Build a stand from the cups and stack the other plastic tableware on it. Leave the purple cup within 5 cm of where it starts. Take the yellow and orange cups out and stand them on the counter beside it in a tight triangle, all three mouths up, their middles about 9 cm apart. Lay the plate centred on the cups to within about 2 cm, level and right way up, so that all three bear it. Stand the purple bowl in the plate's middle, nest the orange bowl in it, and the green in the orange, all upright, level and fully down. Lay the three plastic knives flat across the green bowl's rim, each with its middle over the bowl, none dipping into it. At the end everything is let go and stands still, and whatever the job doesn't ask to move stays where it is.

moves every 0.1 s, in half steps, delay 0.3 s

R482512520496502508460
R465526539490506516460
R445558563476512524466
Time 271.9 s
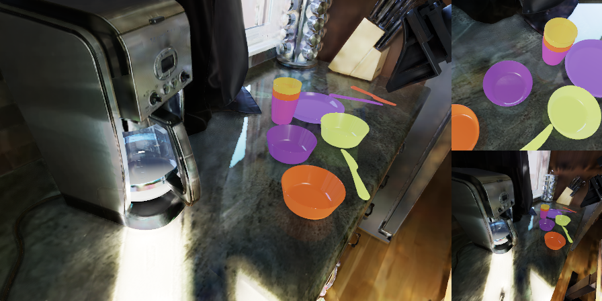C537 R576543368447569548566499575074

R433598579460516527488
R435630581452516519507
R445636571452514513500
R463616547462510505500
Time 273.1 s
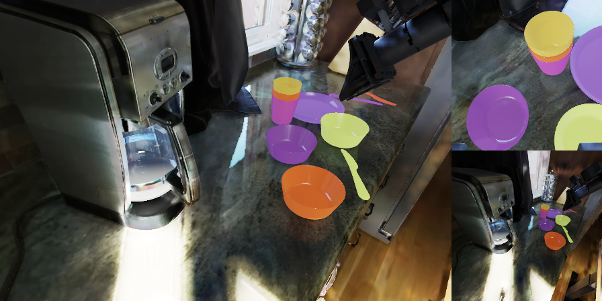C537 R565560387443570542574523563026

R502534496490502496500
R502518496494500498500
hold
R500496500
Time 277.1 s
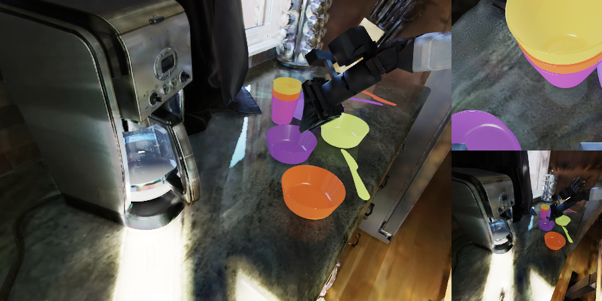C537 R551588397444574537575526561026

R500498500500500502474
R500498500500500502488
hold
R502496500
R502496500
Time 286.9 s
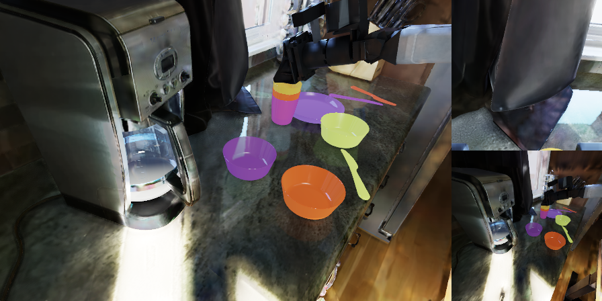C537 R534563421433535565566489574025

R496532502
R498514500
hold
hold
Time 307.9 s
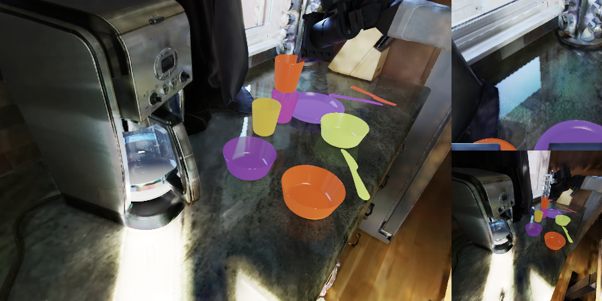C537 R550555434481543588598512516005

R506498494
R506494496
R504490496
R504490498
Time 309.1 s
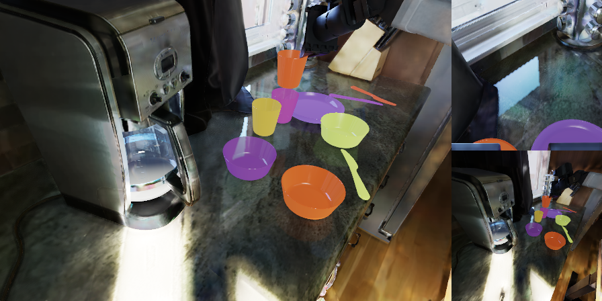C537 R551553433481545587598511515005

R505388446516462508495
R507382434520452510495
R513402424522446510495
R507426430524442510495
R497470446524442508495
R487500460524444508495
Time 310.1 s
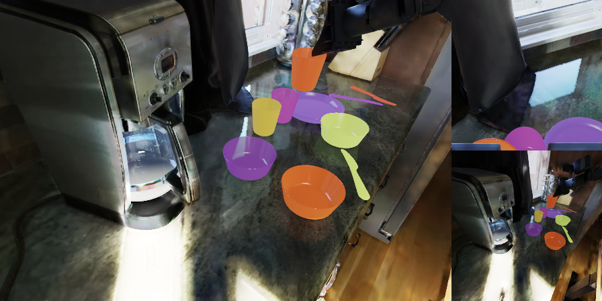C537 R553548417448542574584509553005

R496564510512494508495
R496552510510496508495
R496542506506496504495
R500544500502496500495
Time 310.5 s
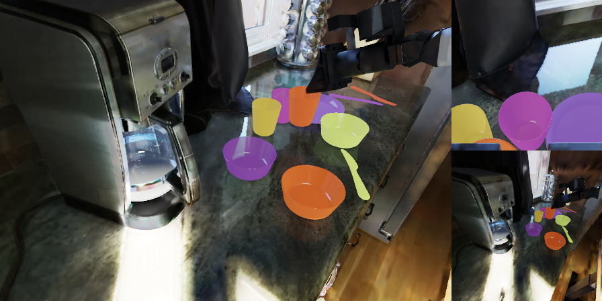C537 R554570415443546568579509561005

R500530500
R502520498
R500512500504498502495
R500510500506498504495
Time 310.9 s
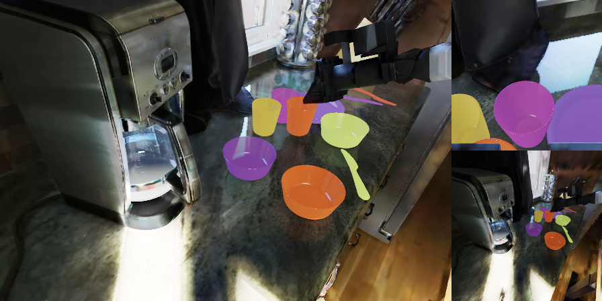C537 R554577415442546568579509561005

R502510500504498502495
R502510498
R502504498
hold
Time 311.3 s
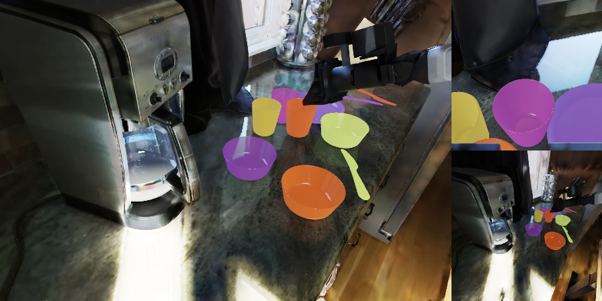C537 R554578415442545568579509561005

R500494502
R500494500
R502494500
R502496500
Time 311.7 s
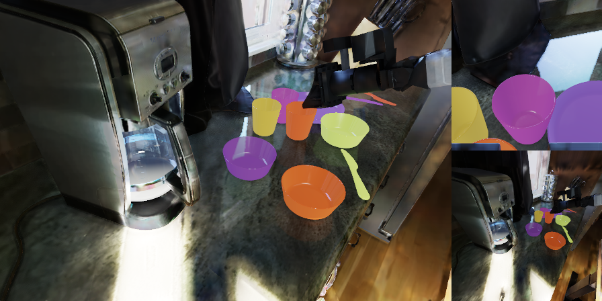C537 R554580415442545568578508562005

R502496500
R502496500
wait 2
R502480498504500504521
R504462498506500506521
R506450496508500508519
R506436494510500510500
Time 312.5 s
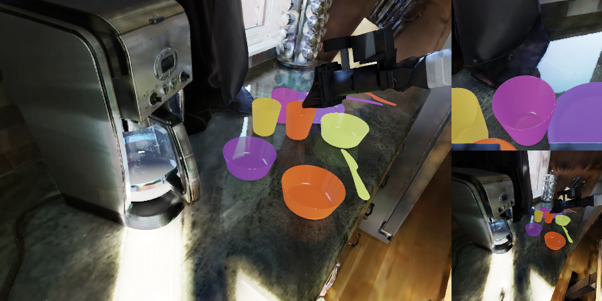C537 R553579415441544568578508562006

R508430494512500510500
R510432494512500510500
R520442500508500508500
R530450504504500508500
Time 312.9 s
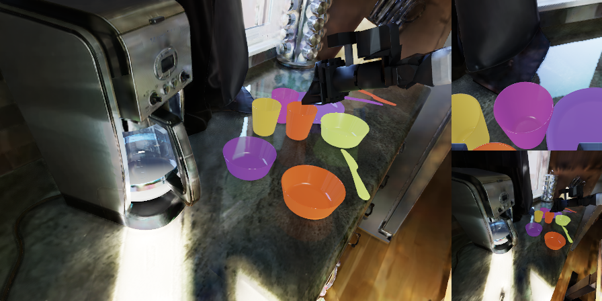C537 R554575415440541569578508562026

R544478519490500506500
R554502529474500506500
R575526541454502509500
R585540551438506513500
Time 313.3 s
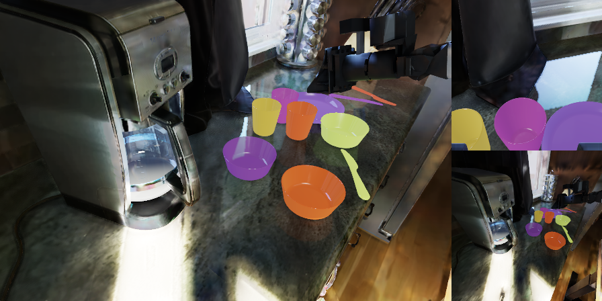C537 R557568416439536571578509562026

R593564556426510515500
R597588550418512513500
R589588543422510513500
R579572539430510513500
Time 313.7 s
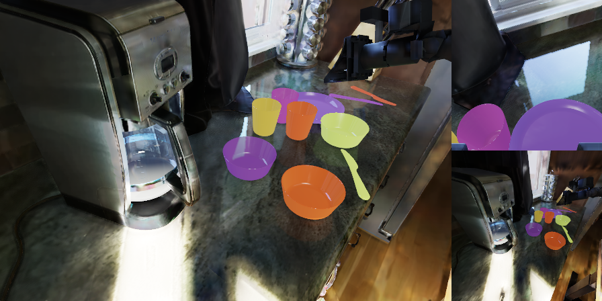C537 R572566427440541569580522556026

R563556533446508511500
R555546531460506509500
R540550515468506507500
R532556507472504502500
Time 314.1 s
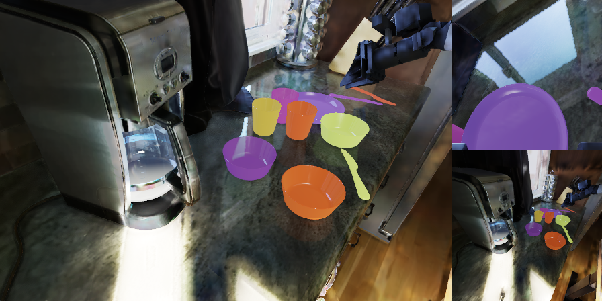C537 R588576440443555561582540541026

R514548496476502502500
R502532494482502500500
R494518490486500500500
R492510492490500502500
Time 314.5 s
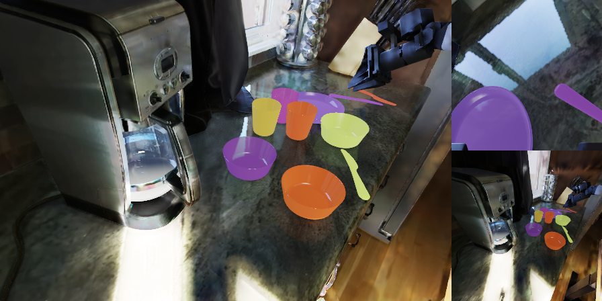C537 R598581447444561556582547532026

R492510494490500502500
R492510494490500500500
R494512496490500500500
R494512494492500500500
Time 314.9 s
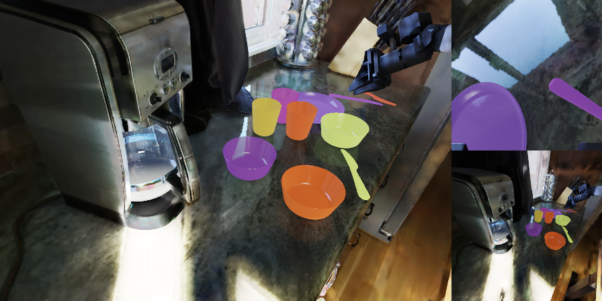C537 R599583447444562555582548530026

R498512494494502500500
R498506496
hold
hold
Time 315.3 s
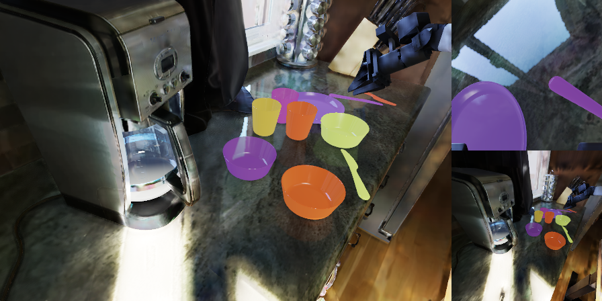C537 R598584447444564553582549529026

hold
hold
hold
R502504500
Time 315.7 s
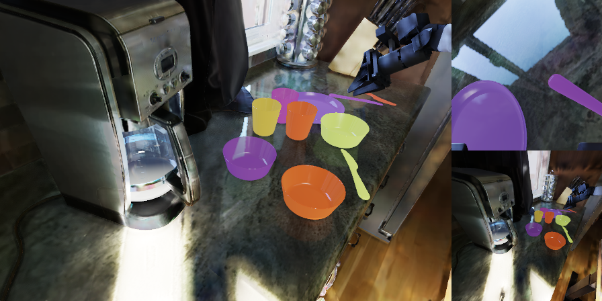C537 R598584446444564553582550528026

hold
hold
R502504500
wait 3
R500496502
R500496502
R500496504
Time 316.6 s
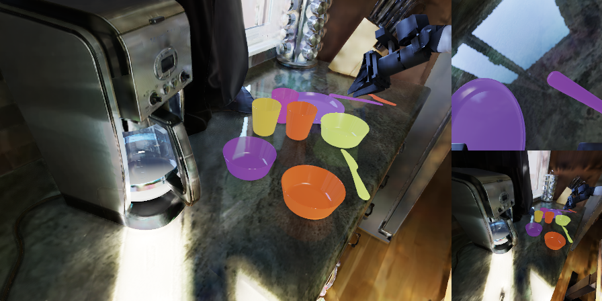C537 R598585446444565552582550527026

R500492504
R500492504
R500492504
R480496522508500502500
R463502541512500502500
R457512547512502502500
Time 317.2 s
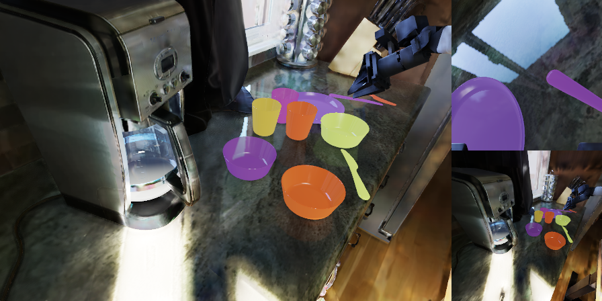C537 R598586446444565552582550527026

R457522549510502502500
R468540527500500500500
R480548512494500500500
R490532508
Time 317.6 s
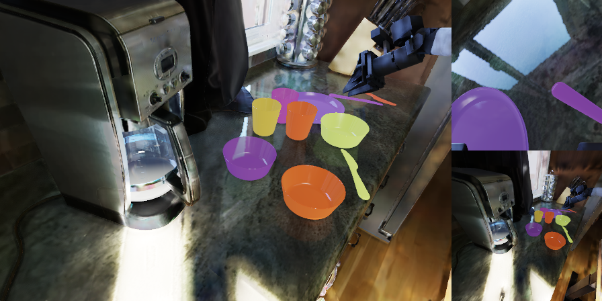C537 R595587449444562554582549529026

R492516508
R492508506
R492508506
R492508506
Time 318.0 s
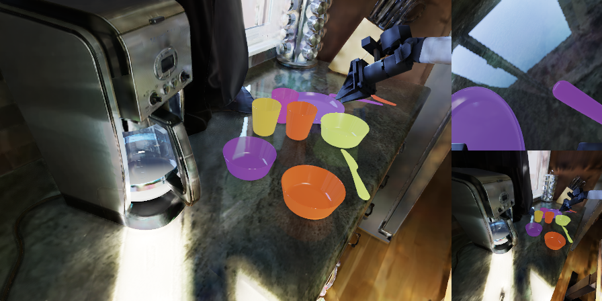C537 R592592450444564553582549528026

R492510504
R494506504
R496498504
R498490506
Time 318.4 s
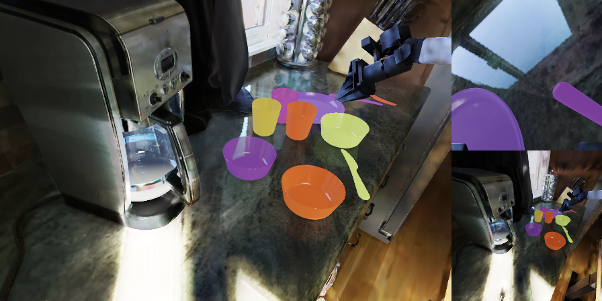C537 R592593451444564553582550528026

R500488504
R500492502
hold
hold
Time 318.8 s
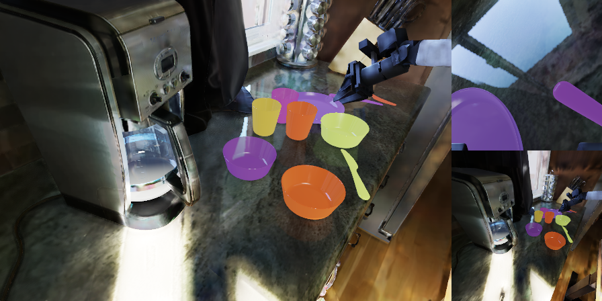C537 R591594451444564552582550528026

R500500498498500500474
R500500498498500500474
R502502498498500500487
R502506496
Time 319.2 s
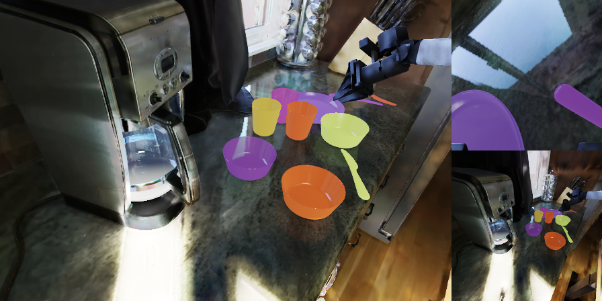C537 R591593452444563553582550528019

R500506494
R500506494
R518492500494500500499
R538480503492500498499
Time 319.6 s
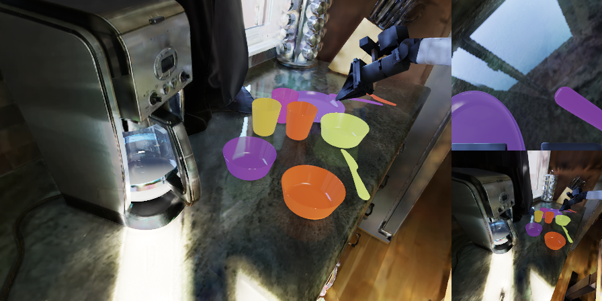C537 R591593452444563554582549528001

R538474513494498500499
R536476517496494500499
R540486517496494500499
R540496515496494500499
R532510503492496500499
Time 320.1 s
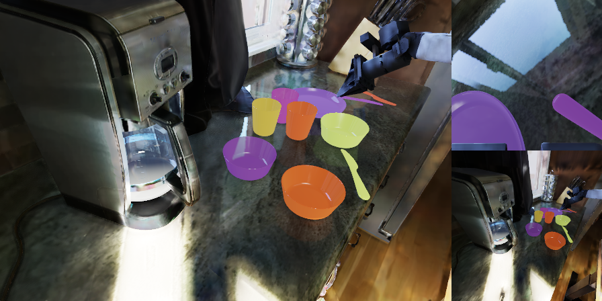C537 R593589455445564554583549527001

R526514498492496502499
R516512492492496502499
R510506490496494502499
R506500492498494504499
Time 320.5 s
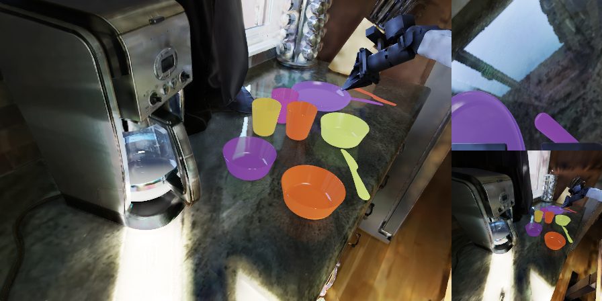C537 R598588460446563555583548527001

R506496492500494504499
R506496492498494504499
R506496492500494504499
R506494494
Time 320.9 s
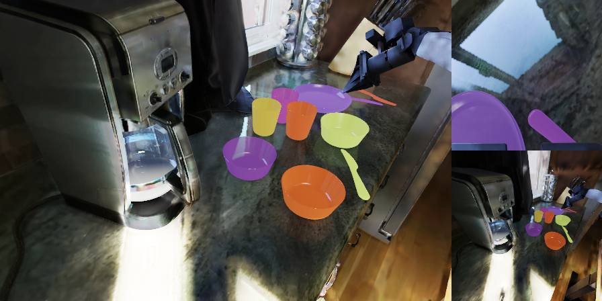C537 R599590460446565554584548526001

R506496496
R502482500
R498472504508500500499
R496472504508500500499
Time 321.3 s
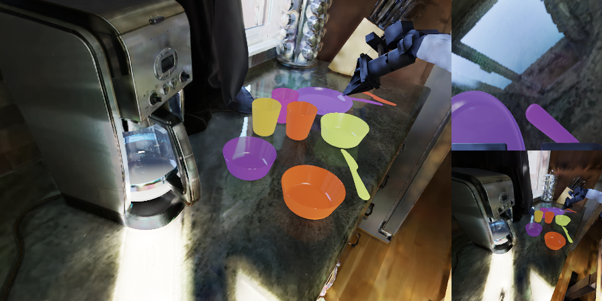C537 R600592459444566551583550526001

R498472506508500500499
R498474506506500500499
R498478506
R498482504
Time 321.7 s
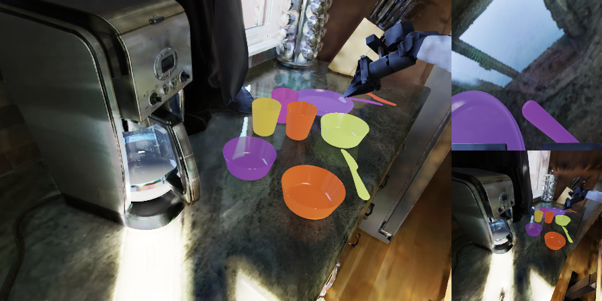C537 R600592458444566550582551526001

R498506498
R498526490492500498499
R500526492492500498499
R502526492492500498499
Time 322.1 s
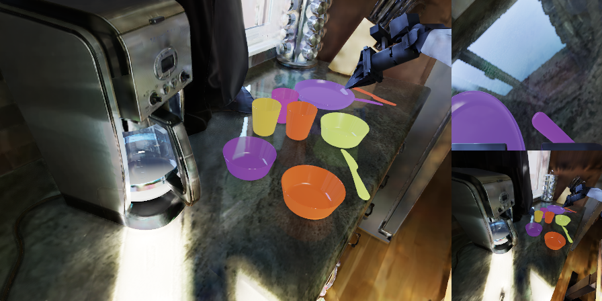C537 R600586460443562554582549530001

R502514496
R500512496
R500512498
R500444486504502500499
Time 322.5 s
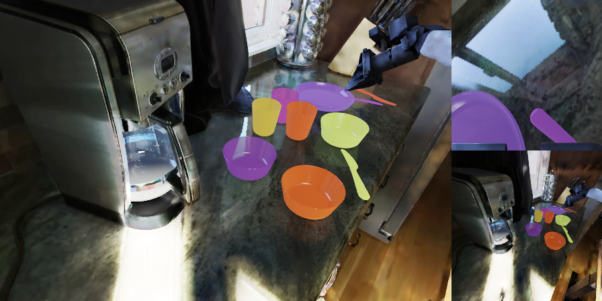C537 R600588460443563553582550529001

R498376476514504502499
R493374462510506500499
R489372456508508498499
R479368452510510500499
R467388449506512500499
R457414447504514500499
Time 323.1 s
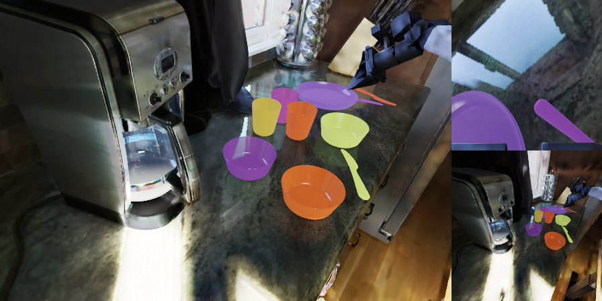C537 R601582456444565552583549527001

R451424453506516502499
R441430453508518502499
R433422463516520504499
R423428463518522506499
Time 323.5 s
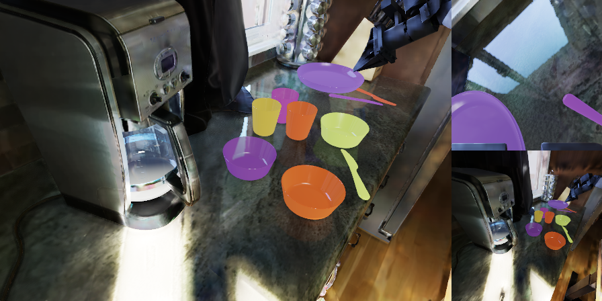C537 R596567447446564555584548526001

R413436461520524508499
R409454461518524508499
R407468466516524508499
R412482473516520510499
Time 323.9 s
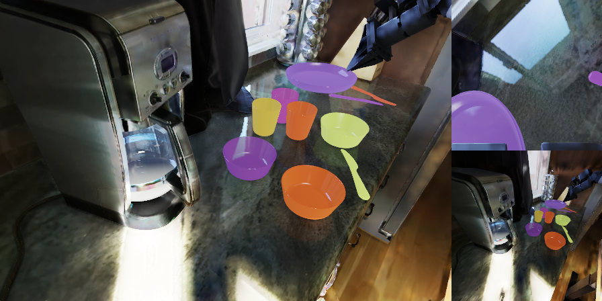C537 R584562436450566556586547522001

R420490477514518510499
R438494487514512510499
R450488495516508510499
R472502506512506508499
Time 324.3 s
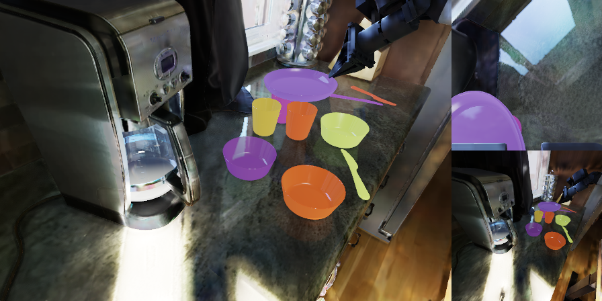C537 R570563426452566557587546519001

R486516512508506506499
R492502516508506506499
R494492516508508506499
R496490512506506504499
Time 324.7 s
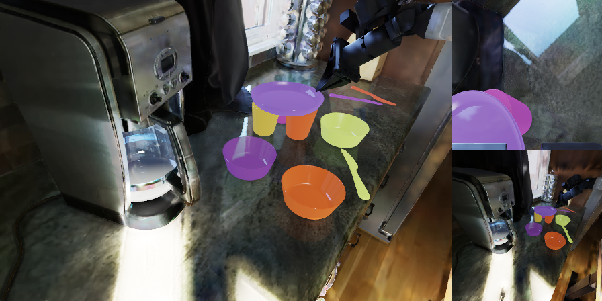C537 R562571420453568556587545518001

R498490510506506504499
R498490510506506504499
R498492510506506504499
R498492508504506502499
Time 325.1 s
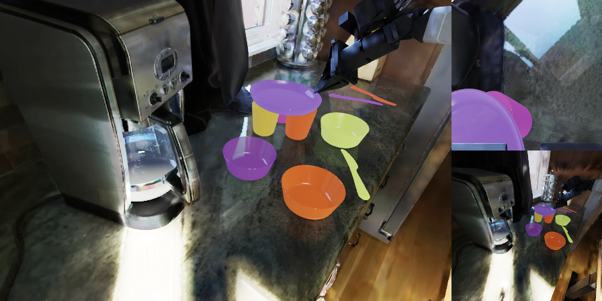C537 R561572421452567557587546519001

R500490506
R498492504
R498490502
R496492502
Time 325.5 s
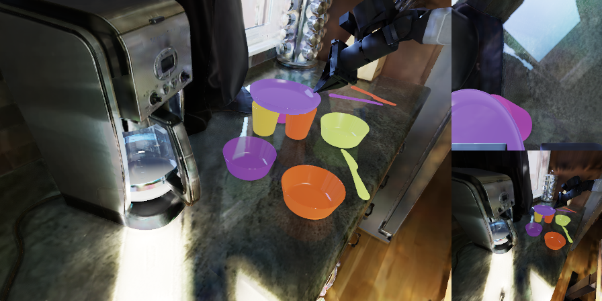C537 R561572422452566558587547518001

R498492500
R498492500
R498492500
R498492500
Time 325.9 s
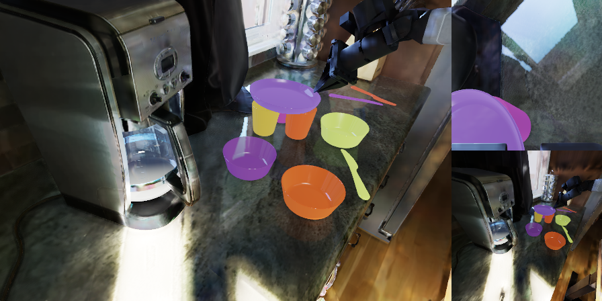C537 R561572422454566559587546516001

R498492500
R498492500
R498492500
R500474500506498504525
R504454498510498506525
R508446496512498508521
R512446498512500508500
R514452498510500506500
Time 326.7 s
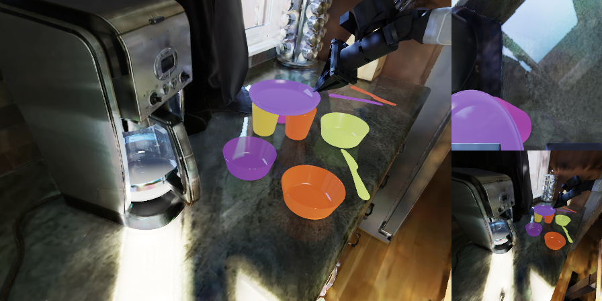C537 R561571422453565560587547517016

R518466500508500504500
R518472490508498502500
R516470482508496502500
R509476452512492498500
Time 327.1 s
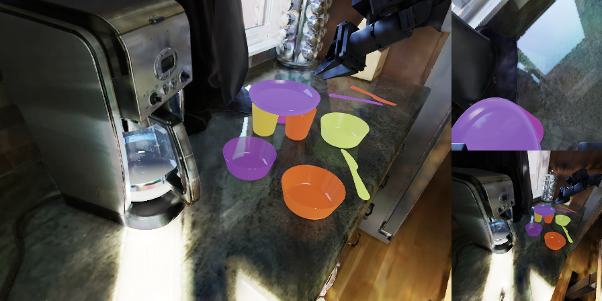C537 R562560421450558565585549521026

R503482428514488494500
R490510398516482486500
R476526382518476482500
R462548379518472478500
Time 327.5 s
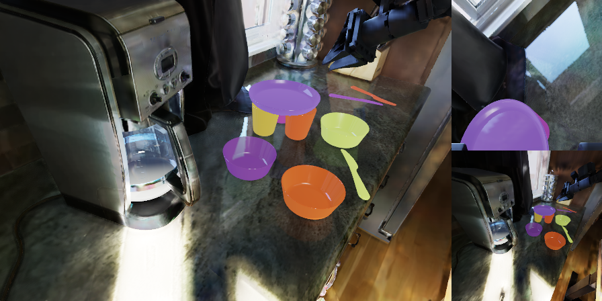C537 R564553416448553567583550524026

R452560387518470476500
R440566399518472476500
R432570407518476478500
R433578425512480478500
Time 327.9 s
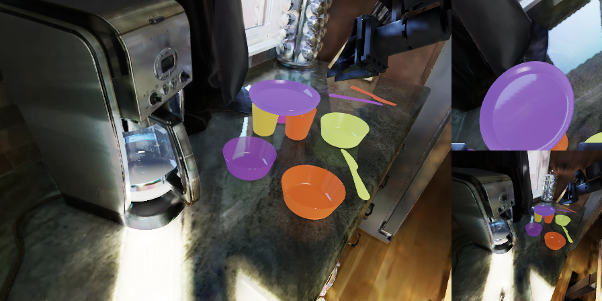C537 R558553395442550564581543540026

R437584439508484478500
R453572459504490482500
R464576471498492482500
R484576488496496482500
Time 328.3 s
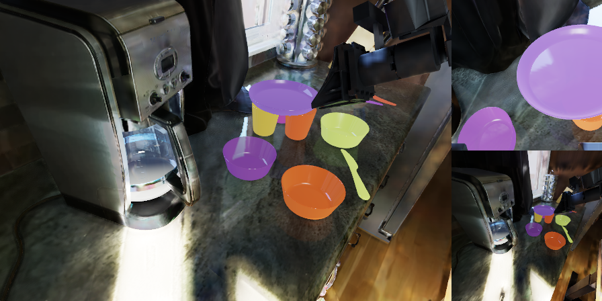C537 R546560376436551557576533556026

R496570500496500482500
R502562506496502484500
R500560506496500486500
R500560506496500486500
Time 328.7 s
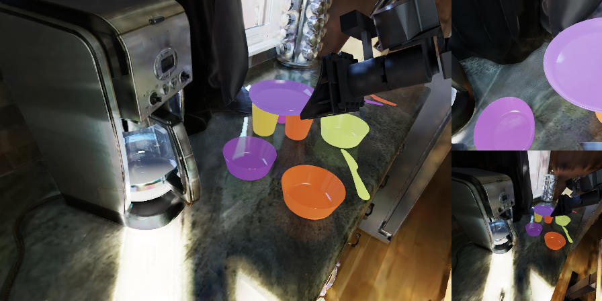C537 R540562370434551555573530561026

R500560504494500486500
R502556504494500486500
R502536502496500490500
R504514500
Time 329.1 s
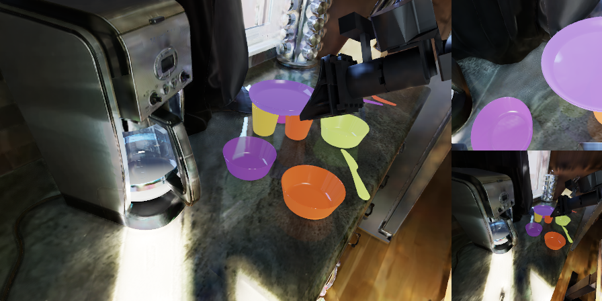C537 R540564370435552555574529560026

hold
hold
hold
hold
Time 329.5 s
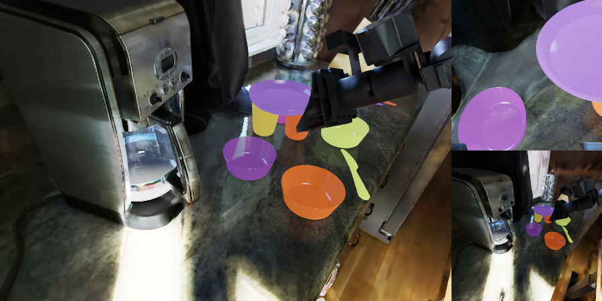C537 R540570370437556554575527560026

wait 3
R484492518504500504500
R465486537506498510500
R439504555506498512500
R413516569508498514500
R411518573508498514500
R417514567508498516500
R433504551508498516500
R443498541506498516500
